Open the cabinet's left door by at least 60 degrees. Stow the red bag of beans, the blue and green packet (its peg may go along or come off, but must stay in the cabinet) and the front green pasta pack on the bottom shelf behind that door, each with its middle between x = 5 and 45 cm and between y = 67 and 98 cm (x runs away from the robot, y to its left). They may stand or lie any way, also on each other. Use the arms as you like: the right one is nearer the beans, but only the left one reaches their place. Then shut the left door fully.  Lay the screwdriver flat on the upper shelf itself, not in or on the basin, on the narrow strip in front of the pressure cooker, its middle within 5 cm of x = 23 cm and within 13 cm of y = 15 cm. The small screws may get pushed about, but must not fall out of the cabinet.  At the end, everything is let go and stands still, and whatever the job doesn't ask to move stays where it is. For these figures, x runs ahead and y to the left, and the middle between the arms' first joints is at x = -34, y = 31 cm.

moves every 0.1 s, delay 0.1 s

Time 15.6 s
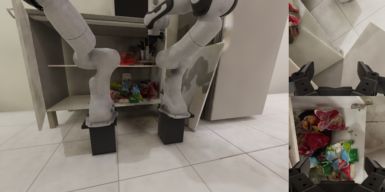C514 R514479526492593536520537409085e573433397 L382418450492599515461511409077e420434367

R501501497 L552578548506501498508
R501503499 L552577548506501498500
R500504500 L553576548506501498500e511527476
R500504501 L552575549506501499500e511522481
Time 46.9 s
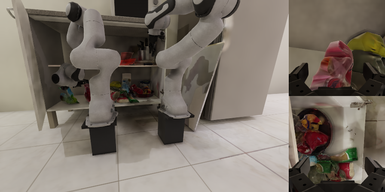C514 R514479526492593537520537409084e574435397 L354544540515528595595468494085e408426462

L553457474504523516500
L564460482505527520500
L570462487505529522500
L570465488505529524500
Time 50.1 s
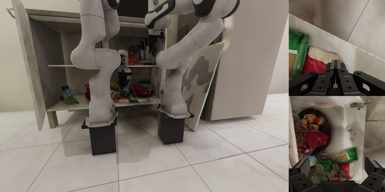C514 R514479526492593537520537409084e574435397 L452559518494600502419497441001e439413440

L534529520498517494499
L527522519499513495499
L519514517500508496499
L513508516501505497499
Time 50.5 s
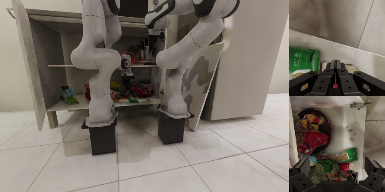C514 R514479526492593537520537409084e574435397 L459566520499600499412498453001e438415450

L509505515501503498499
L508503514
L507503513
L507503513
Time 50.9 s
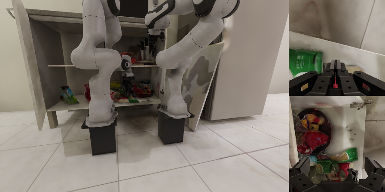C514 R514479526492593537520537409084e574435397 L460566521499600499411499455001e437416452

L506503511
L505503508
L503503504
L501501501
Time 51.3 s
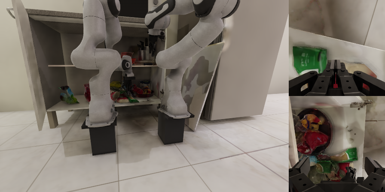C514 R514479526492593537520537409084e574435397 L462567524501600500410500456001e437417454

hold
L498498499
L498498499
L498498499
L498498499
L498498499
L499498499
L499498499
L499498499
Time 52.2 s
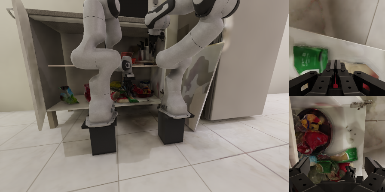C514 R514479526492593537520537409084e574435397 L462567524501600500410501456001e437417455

L499498499
L499498499
L499498499
L499499498
L499499498
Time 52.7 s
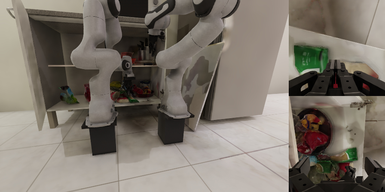C514 R514479526492593537520537409084e574435397 L462567524501600500410501456001e437417455

L499500498
hold
hold
hold
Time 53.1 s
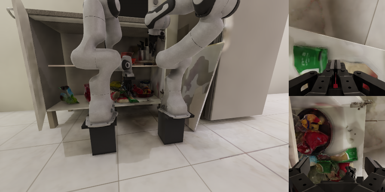C514 R514479526492593537520537409084e574435397 L462567524500600500410500456001e437417455

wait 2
L499511500
L499522499
L498535500
L499545500
L502551501
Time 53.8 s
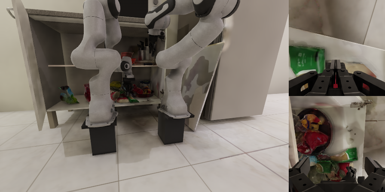C514 R514479526492593537520537409084e574435397 L460571523499600502410500456001e436419459

L504552502
L505545504
L505539507
L504527509
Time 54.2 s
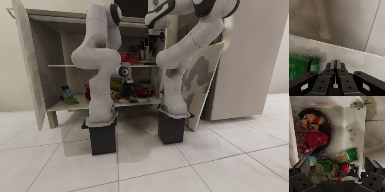C514 R514479526492593537520537409084e574435397 L460582521500600500410500456001e436424468

L503519509
L508513511500498500499
L512510512501497500499
L520509514501494500499
